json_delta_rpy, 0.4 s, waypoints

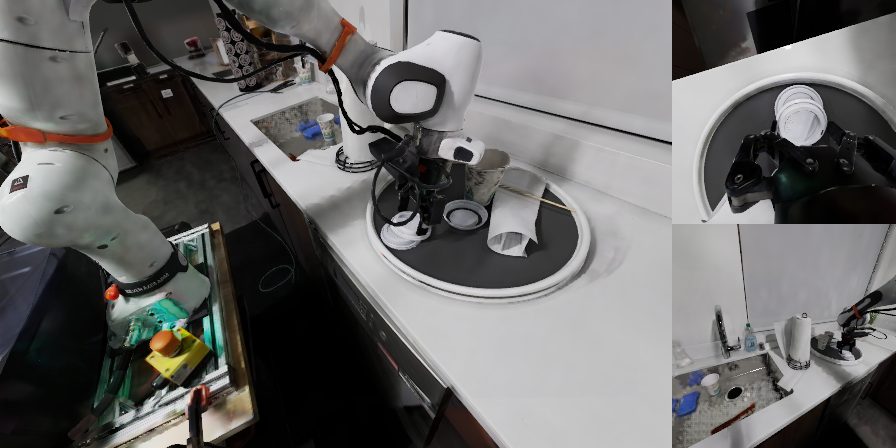R 540 -149 43, -23 -3 -97, 16 99 -6, 88. Camera 266 -511 477, 20 71 -68, 90 -41 -15

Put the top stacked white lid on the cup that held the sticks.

{"arm": {"position": {"x": 0.0, "y": -0.1, "z": 2.0}, "rotation": {"roll": 0.1, "pitch": 0.0, "yaw": 0.1}, "grip": 0.54}}
